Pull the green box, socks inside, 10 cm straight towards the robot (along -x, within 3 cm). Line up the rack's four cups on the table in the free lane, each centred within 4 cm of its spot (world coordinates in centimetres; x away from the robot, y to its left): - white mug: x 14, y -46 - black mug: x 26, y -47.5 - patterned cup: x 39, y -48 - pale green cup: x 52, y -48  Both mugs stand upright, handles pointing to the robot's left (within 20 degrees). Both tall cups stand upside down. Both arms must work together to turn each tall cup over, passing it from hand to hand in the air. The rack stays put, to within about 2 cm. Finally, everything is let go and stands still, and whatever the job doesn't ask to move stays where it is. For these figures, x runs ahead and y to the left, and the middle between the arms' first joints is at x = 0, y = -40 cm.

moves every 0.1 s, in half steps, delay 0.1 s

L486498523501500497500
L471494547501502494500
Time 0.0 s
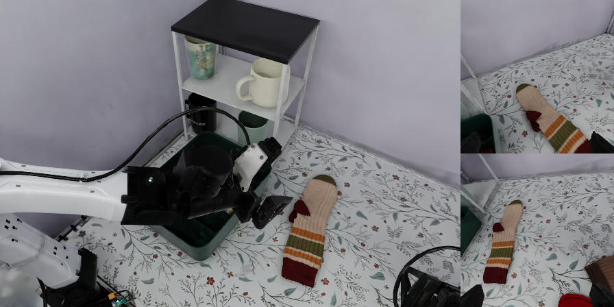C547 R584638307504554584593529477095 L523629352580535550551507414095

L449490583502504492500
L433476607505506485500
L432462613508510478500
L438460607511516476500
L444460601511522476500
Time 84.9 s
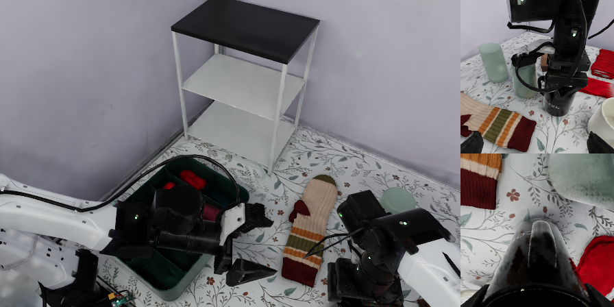C547 R559665309500600501599500487080 L521642324596527500500500400091

R502474489496452500490
R500472486497424499490
R499472484498398501490
R497472485501382502490
R496472483501372502490
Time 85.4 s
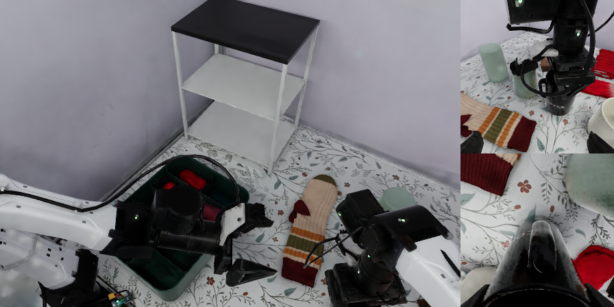C547 R560664308501600498598499518080 L521642324596527500500500400091

R495472482501368502490
R496472479501366502490
R496472479500364504490
R495482482500398504490
R495492484502432503490
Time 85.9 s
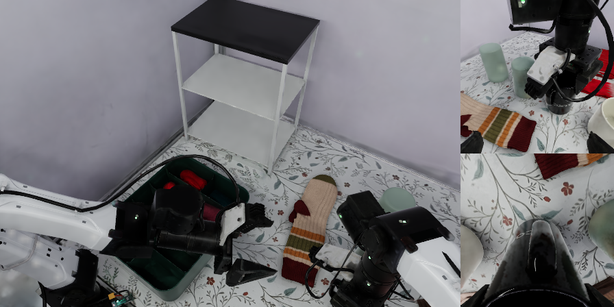C547 R560664307502600497564501577080 L521642324596527500500500400091

R495500484502462503490
R494506487500478504490
R494510487499484503490
R494514487497488502490
R492514488497490502490
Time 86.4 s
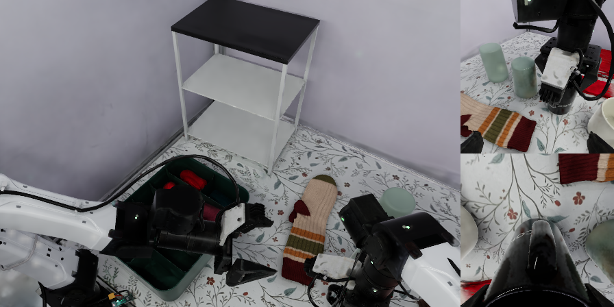C547 R560665307502600500547499588080 L521642324596527500500500400091

R492516488497492502490
R492516488494494502516
R492516488494494502516
R493516490494494502516
R493514490494494502500
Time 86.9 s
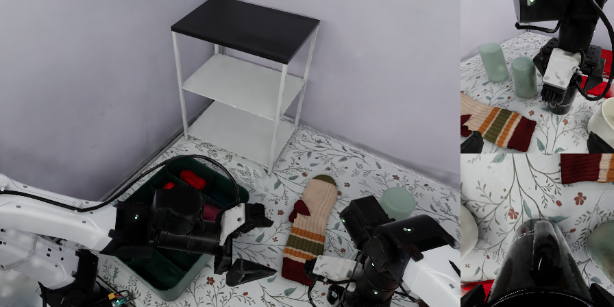C547 R560665306501600500546499589094 L521642324596527500500500400091

R493510493497494502500
R495504496
hold
R498488501
R500478500
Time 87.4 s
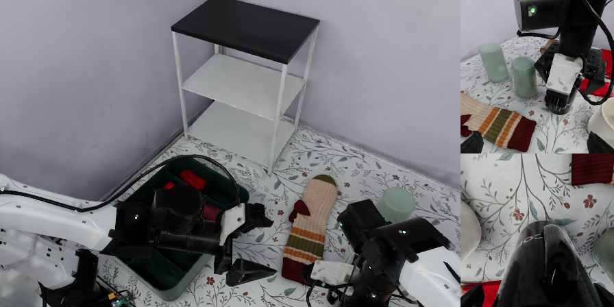C547 R560667305501600499544501590095 L521642324596527500500500400091

R500462500
R500446500
R500430500504502500500
R502426496507502500500
R505418492516502502500
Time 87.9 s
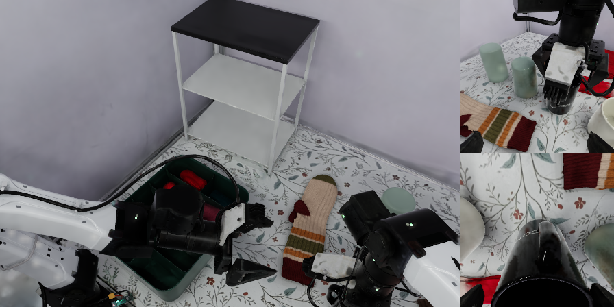C547 R559661307500600501543500590095 L521642324596527500500500400091

R505404492527502504500
R506412494527502504500
R505422497524502504500
R504450500516502502500
R504476502509502499500
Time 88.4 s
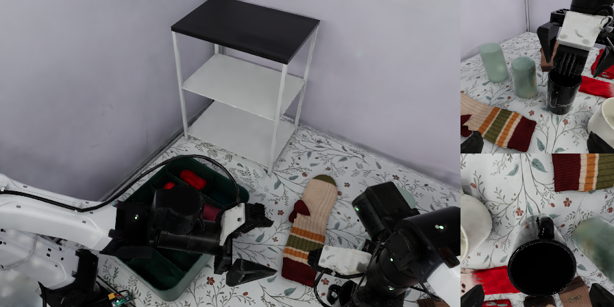C547 R559650306497600509543493590095 L521642324596527500500500400091

R505482504506502498500
R505482504506502498500
R507482503506502498500
R505482504506502498500
R504482502506502501500
R502484503506502501500
R501484502
R501490502
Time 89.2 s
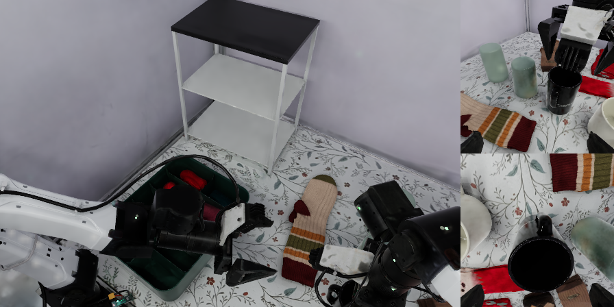C547 R559649305497599510543492590095 L521642324596527500500500400091

R501496502
hold
hold
hold
hold
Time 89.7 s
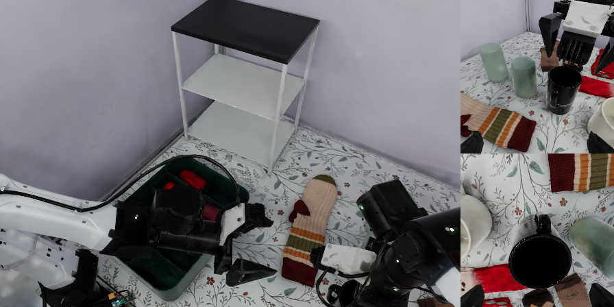C547 R559648305497599512543491590095 L521642324596527500500500400091

hold
hold
hold
hold
hold
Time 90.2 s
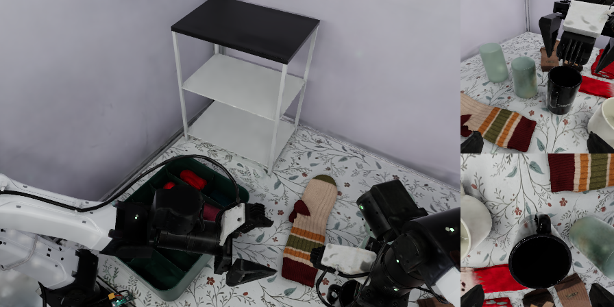C547 R559648305497599512543491590095 L521642324596527500500500400091

hold
hold
hold
hold
hold
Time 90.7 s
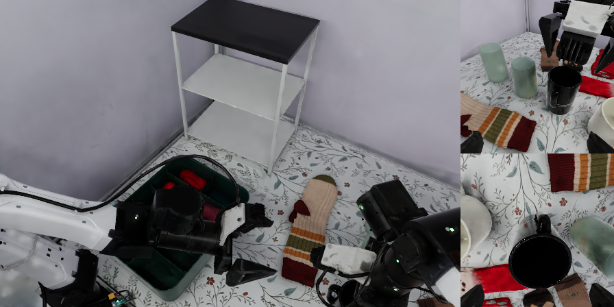C547 R559648305497599512543491590095 L521642324596527500500500400091

done
